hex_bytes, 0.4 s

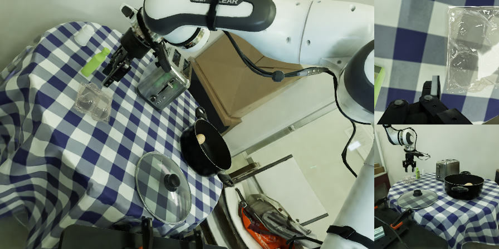R 91 407 594, 2 99 -16, 15 -16 -98, 68. Camera 508, 48 45 75, 68 -73 0

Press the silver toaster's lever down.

8028038008008008003AF
